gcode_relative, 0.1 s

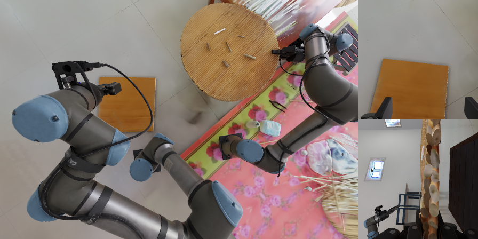R 524 -535 340, 22 98 1, 0 1 -100, 16. L 375 337 553, 50 -1 -87, -2 -100 0, 88. Camera 177 122 1081, 6 -8 -99, -15 -99 7

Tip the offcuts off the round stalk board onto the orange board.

T1 G91 G1 X13.9 Y22.2 Z6.0 A-0.6 B-0.3 C2.6 S0.0
